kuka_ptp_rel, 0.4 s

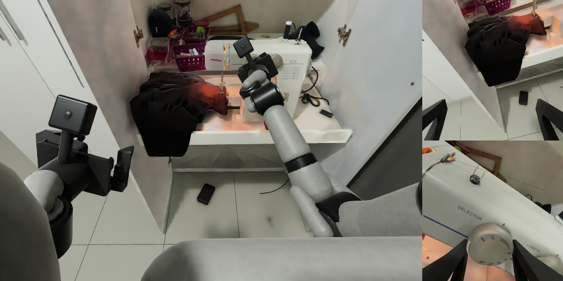R joints -11 -2 -20 -106 -32 40 2, 706 -77 247, 99 -3 -12, 4 -84 54, 43. L joints -79 124 -115 -149 43 -8 18, 324 255 280, 93 -6 -37, -16 -96 -25, 89. Torso joints 593. Base. Camera 62 61 558, 69 0 -72, -1 -100 -1

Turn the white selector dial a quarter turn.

R: PTP_REL {A1 0.12, A2 -0.14, A3 0.00, A4 0.00, A5 0.23, A6 -0.15, A7 0.00}
R: GRIP(61.5)
